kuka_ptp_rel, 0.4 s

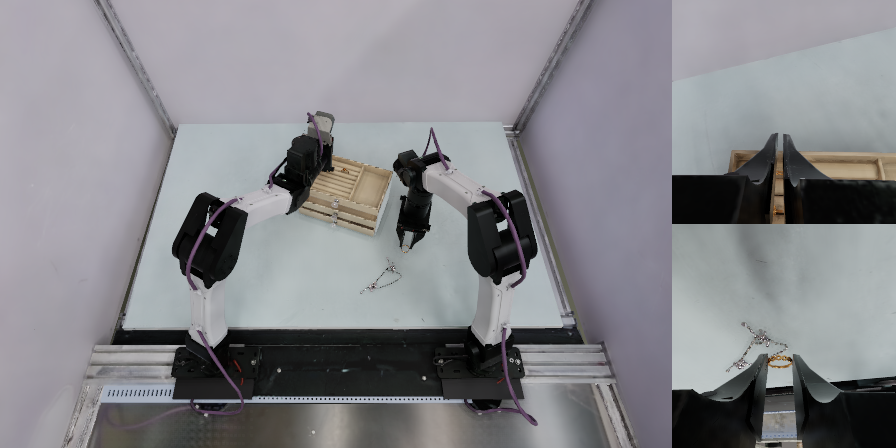R joints 21 113 85 -65 -3 36, 293 -160 63, -6 2 -100, -25 -97 -1, 20. L joints -29 114 75 28 -9 -3, 524 43 174, 92 -34 -19, -34 -94 2, 3. Camera -181 14 952, 51 1 -86, 0 -100 -1

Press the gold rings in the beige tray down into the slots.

R: GRIP(9.9)
L: PTP_REL {A1 0.06, A2 -0.07, A3 -0.08, A4 -2.34, A5 0.19, A6 -0.22}
L: GRIP(3.6)
